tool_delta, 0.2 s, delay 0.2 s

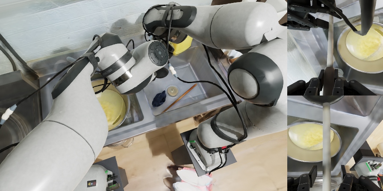R -20 744 458, -45 77 -46, 57 -14 -81, 50. L -100 646 420, -40 83 40, -5 41 -91, 23. Camera 1196, 0 92 40, 100 0 0

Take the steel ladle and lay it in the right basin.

R499497497500500500501 L500500500500500500478
